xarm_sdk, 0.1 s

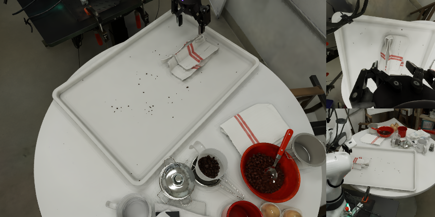R 452 116 110, 16 4 -99, 96 22 17, 89. Camera 864 -333 648, -35 29 -89, 61 79 2
arm.set_servo_cartesian([451.7, 116.0, 109.8, 170.4, -0.1, 102.6])
arm.set_gripper_position(848)

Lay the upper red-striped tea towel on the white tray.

finish()
